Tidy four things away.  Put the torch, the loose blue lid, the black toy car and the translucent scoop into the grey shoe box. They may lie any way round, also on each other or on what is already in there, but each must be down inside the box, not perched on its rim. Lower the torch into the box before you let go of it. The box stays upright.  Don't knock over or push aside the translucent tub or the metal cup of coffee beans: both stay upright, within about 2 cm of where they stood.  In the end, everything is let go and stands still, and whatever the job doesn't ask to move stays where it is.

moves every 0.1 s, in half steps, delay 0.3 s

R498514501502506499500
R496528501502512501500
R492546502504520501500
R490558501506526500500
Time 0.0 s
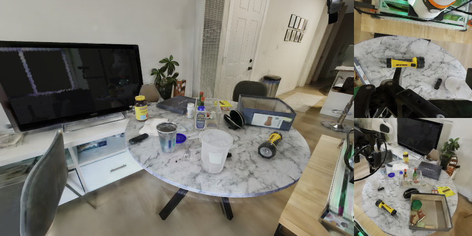C526 R628481385506594467430480432088e668421299

R487574499509534502500
R482586496511540503500
R480594493511546503500
R479596491513548503500
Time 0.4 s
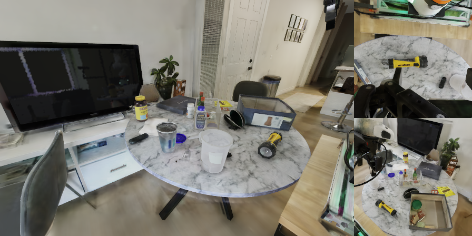C526 R628487386505594468425482437088e667421298

R479598489513548503500
R481598491515550502500
R481596491515550500500
R481596491515550500500
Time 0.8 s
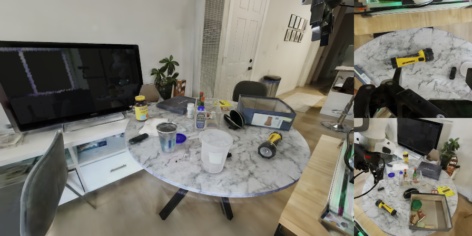C526 R626501387499596471414484452088e667422296

R481596491515550500500
R480596493514550498500
R481596492512550499500
R482594494512550499500
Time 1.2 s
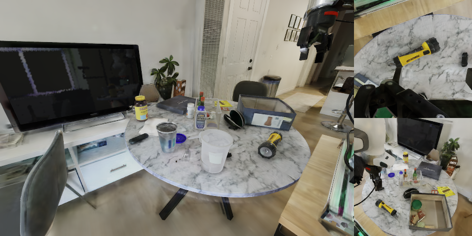C526 R624516387494597477405487471088e665423292

R482594496512550497500
R483596498511550495500
R484598500509550496500
R485600500509550494500
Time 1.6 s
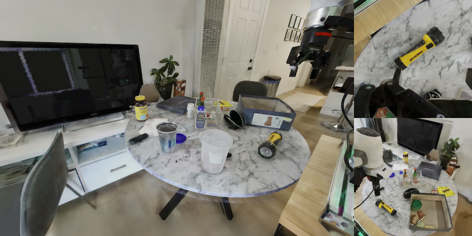C526 R621530387491598484401490493088e663423291

R488602501502550491500
R488602501497550488500
R486602504494550487500
R487604506494550485500
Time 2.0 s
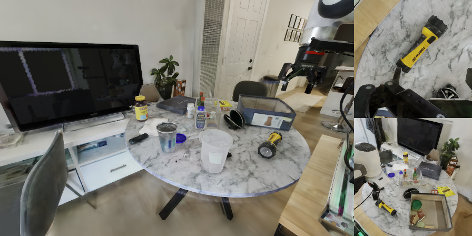C526 R619544386491599491401492515088e659421294

R489606505496550485500
R491608504496550485500
R493604504499546488500
R495594503501542489500
